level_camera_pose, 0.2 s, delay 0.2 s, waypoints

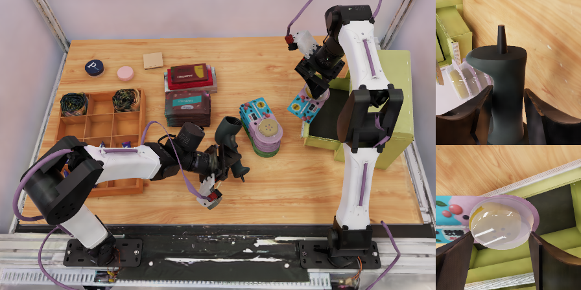R 264 797 624, -25 96 10, 57 6 82, 62. L 14 862 424, 81 58 1, -58 81 -11, 35. Camera 936, -3 88 48, 100 3 0
R566699406475596510557506582062 L504715356581558501442581489035

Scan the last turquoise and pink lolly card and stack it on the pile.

R560693401471595512576515564050 L504715356581558501442581490000
